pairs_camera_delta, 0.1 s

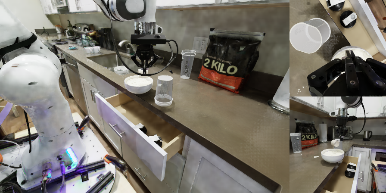R -1 -116 679, -1 87 49, -100 2 -5, 4. Camera 380, 1 -87 -49

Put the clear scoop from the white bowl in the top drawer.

position x=-8 y=+11 z=-24 rotation rx=-0.7 ry=+3.5 rz=+2.7 grip=-4
